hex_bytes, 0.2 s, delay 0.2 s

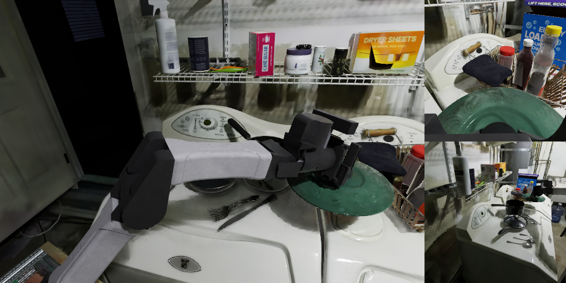R 306 372 468, 85 28 45, 48 -3 -88, 49. Camera 542, -2 50 86, 100 5 0

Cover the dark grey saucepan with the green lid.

8155FB8188887F17EAE78
